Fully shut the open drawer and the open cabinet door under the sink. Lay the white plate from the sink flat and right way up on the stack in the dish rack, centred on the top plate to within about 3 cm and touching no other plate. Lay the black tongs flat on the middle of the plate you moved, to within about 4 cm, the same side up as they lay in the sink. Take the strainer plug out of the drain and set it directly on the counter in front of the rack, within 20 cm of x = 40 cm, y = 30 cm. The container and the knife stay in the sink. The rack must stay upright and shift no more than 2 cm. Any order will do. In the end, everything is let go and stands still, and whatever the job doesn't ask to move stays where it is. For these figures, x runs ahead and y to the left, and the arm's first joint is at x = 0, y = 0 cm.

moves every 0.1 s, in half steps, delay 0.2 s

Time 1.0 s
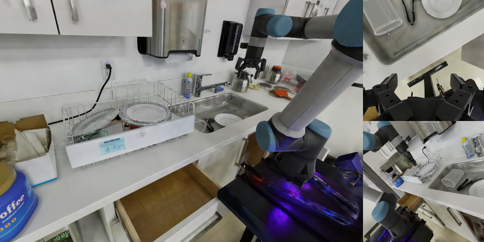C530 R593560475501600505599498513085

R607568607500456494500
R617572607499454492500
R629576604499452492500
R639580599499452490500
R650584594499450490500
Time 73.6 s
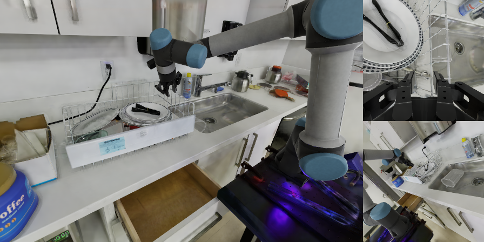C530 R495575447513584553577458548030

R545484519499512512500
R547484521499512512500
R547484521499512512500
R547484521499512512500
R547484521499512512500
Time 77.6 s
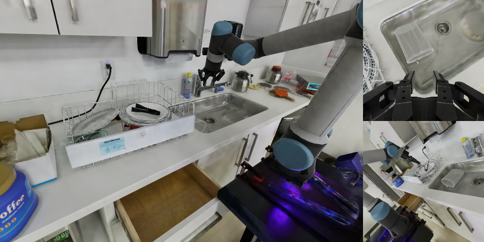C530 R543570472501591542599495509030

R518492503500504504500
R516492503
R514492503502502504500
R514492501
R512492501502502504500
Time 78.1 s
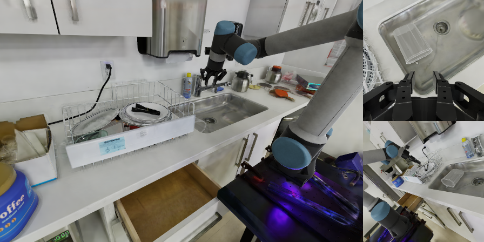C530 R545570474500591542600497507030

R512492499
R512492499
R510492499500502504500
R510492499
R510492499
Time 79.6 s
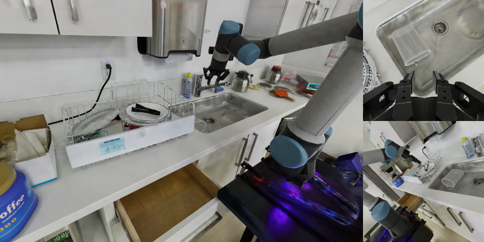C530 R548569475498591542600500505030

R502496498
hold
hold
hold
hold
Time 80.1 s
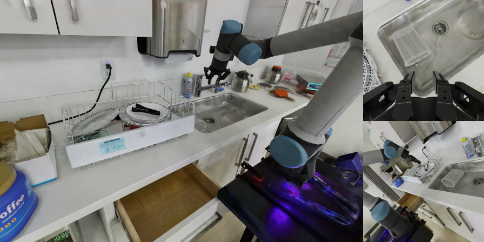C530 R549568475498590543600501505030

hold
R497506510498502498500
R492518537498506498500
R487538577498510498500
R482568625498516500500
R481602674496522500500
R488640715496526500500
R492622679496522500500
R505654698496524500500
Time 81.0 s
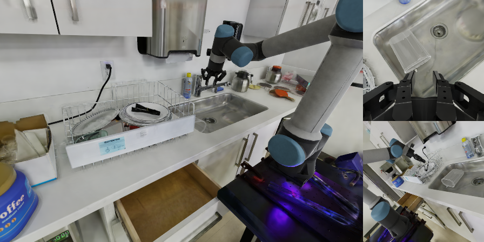C530 R547575488500591542600500499030

R522688713496528500500
R521658671496522500500
R540696688496526500500
R533652636498520500500
R552692651496524500500
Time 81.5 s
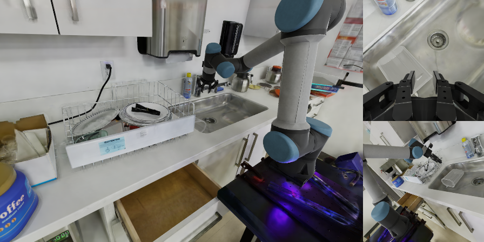C530 R548597517505592540599500486030

R570728656496526500500
R560692624496522500500
R576718623496524500500
R585726611496524500500
R570682584498518500500
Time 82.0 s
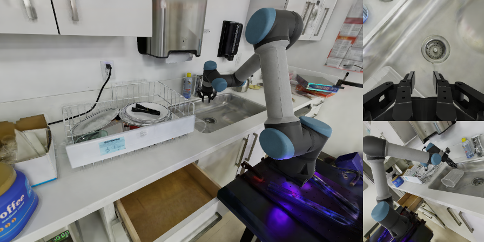C530 R556624540510592538597500474030

R575684573498518500500
R568664556498516500500
R557638542498512500500
R540600527498508500500
R525566514
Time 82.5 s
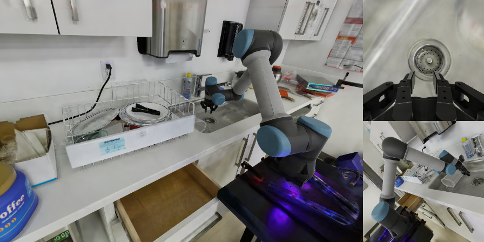C530 R567651553513592536594500465030

R514540507
R506526502
R504518500
R502516500
R502512500
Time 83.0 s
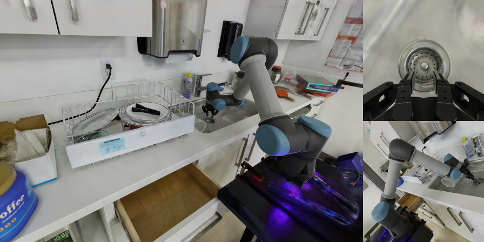C530 R571659555514593535593500462030

R500510500
R500504500
hold
hold
hold
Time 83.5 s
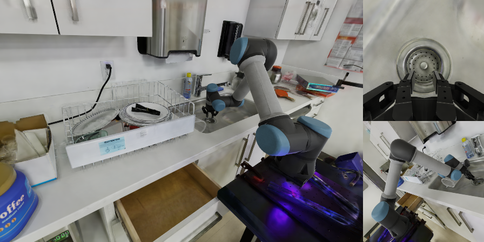C530 R571661555514593535592500462030

hold
R500504502
R502512504
R502520506
R505526508
R505530510
R507530510
R507530510
R505528510
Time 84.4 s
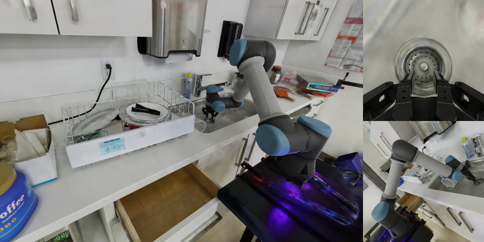C530 R571664556514593535593500462030

R505526510
R505524508
R505522508
R504520506
R504520506
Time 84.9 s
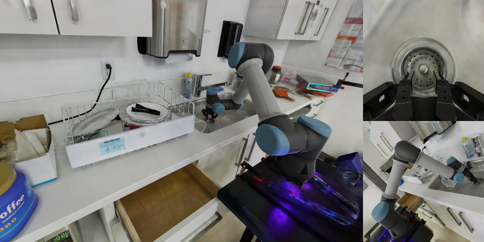C530 R572668558514593535593500462030

R502518506
R502514504
R502512504
R502512504
R502510504
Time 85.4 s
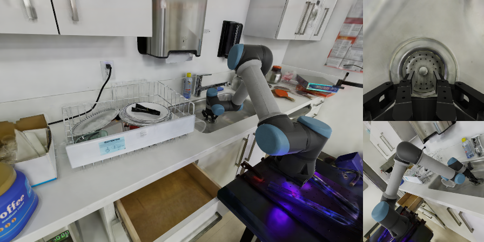C530 R572670558514593535593500462030

R502510504
R502510504
R502510504
R502508502
R502508502
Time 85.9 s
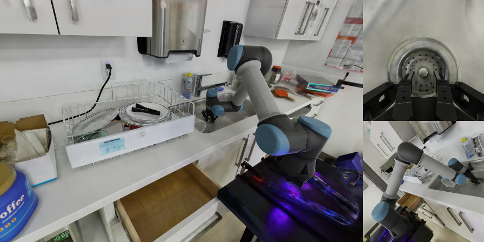C530 R573672559514593535593500462030

R502508502
R500508502
R500508502
R500508502
R502508504
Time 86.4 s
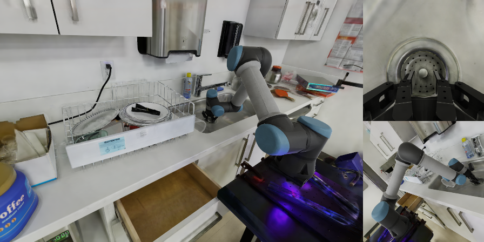C530 R573673559514593535593500462030

R502508504
R502508502
R502506502
R500504502
R500504500
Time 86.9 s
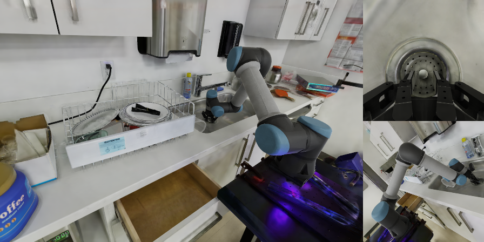C530 R573674560514593535593500462030

hold
R500502500500502500470
R500502500500502500470
R500500500500502500470
hold
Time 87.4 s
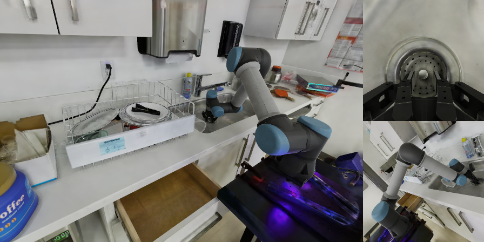C530 R573674560514593535592500462030

R500500500498500498484
R500500498498500498485
R500500498498500498485
R500500498500500500485
hold
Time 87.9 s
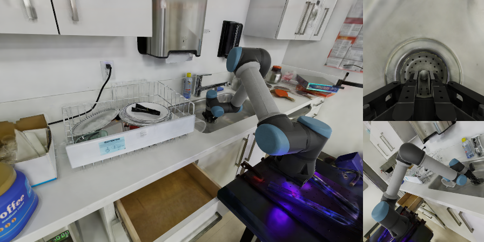C530 R573674560515593534592500461015

hold
hold
hold
hold
hold
R500480500
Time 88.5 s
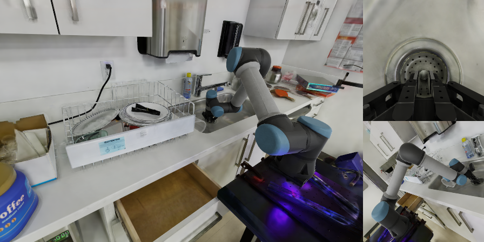C530 R573674560515593534592500461015

R500462500
R502416498
R500374496
R500352466500496500490
R500344434500490500490
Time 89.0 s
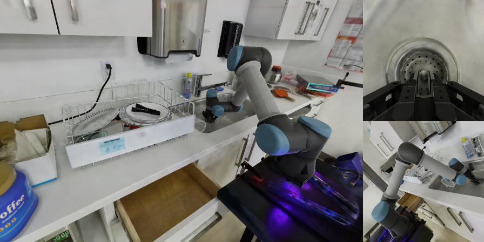C530 R573671559515593534592500461015

R499352400502486500490
R498386414502488500490
R499394398502486500490
R501396388502484500490
R504392371502482500490
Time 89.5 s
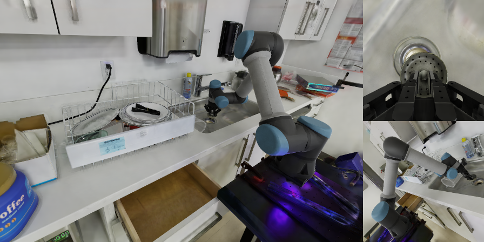C530 R574653549513593534594499465015

R513386359502480500490
R511408389504484500490
R517406387504484502490
R527406384504486502490
R536398371504484502490
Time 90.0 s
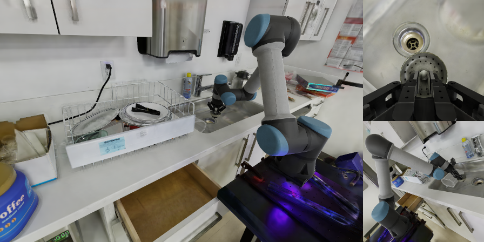C530 R575639530511593534596499473015

R545392363502484500490
R537414393502488500490
R541412391502488500490
R545412387502486500490
R550404374502486502490
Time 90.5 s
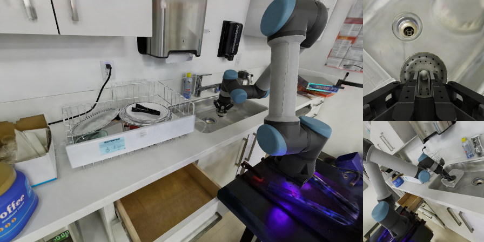C530 R580626511508593535598499481015

R553398362504484502490
R543418391504488502490
R543416387504486500490
R544416383502486500490
R550408372502486500490
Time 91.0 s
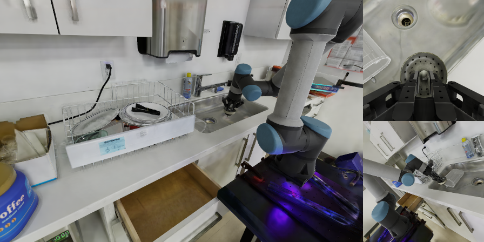C530 R587614493505593536599499488015

R539424397502488500490
R529446428502492500490
R517466459
R509480481
R503486492
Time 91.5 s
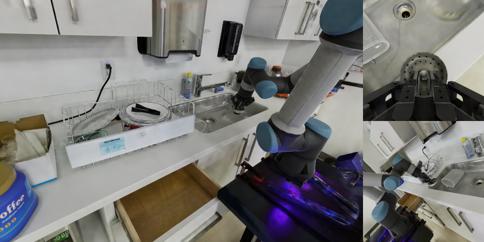C530 R593603477503593536600499494015

R502490498
R502492500
R500494502
hold
hold
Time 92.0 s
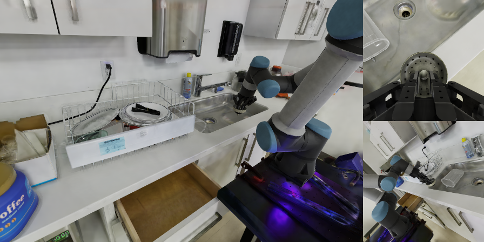C530 R594601475502593537600499495015

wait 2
R492502501
R471506492500494500490
R438510478500488500490
R401518460498478500490
R364524437498470500490
R332532411498464500490
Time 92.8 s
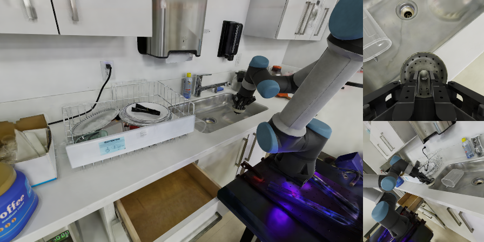C530 R591601474502593538600500497015

R310538382498458500490
R298542351498454500490
R342536376498462500490
R344538356498460500490
R351540335498460500490
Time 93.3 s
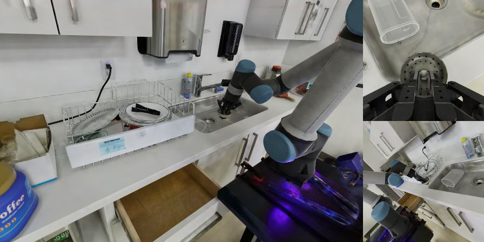C530 R566605461494593537599500516015

R349544309500456500490
R358546291500454500490
R395538332500464498490
R413538335500468498490
R430534346500470498490
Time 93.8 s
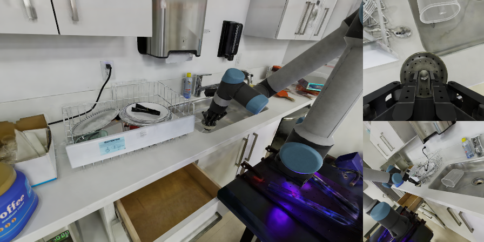C530 R543611436486593534593501536015

R443532359500474500490
R459526386500478500490
R473520422500486500490
R485514453500492500490
R492510476
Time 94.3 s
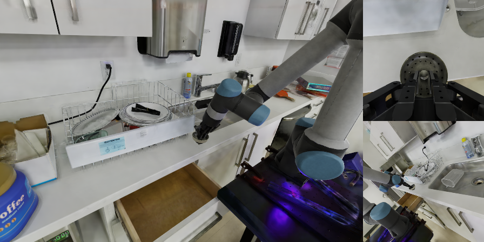C530 R533615414481593532587500550015

R497508488
R498506494
R500506496
R500506498
R500504500
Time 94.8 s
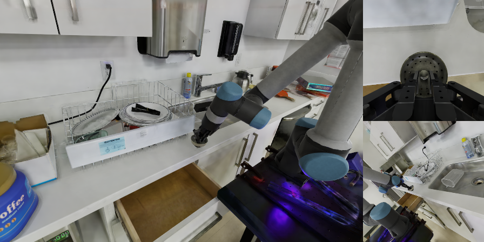C530 R531616410480593532585501552015

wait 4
R498500502
R498500504
R496500506
R496500506
R496500506
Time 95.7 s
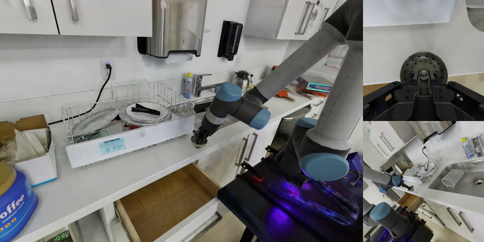C530 R531616410480593532585500552015

R496502506
R494502506
R494502506
R494502506
R494502506
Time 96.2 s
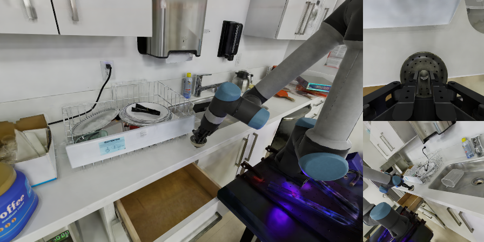C530 R531616411480593532585500552015

R494502506
R494502506
R494502506
R496502506
R496502506
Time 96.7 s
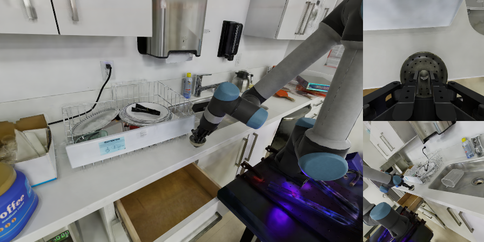C530 R530617411480593532585500552015

R496502506
R494500506
R494500506
R494500506
R495502508
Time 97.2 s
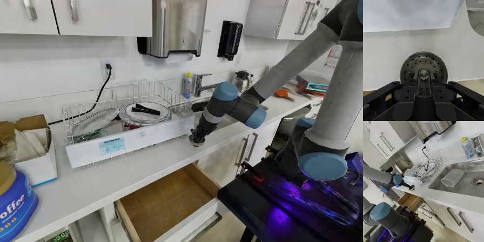C530 R529617412480593532585500552015

R497502508
R497502508
R496502506
R494502506
R494502506
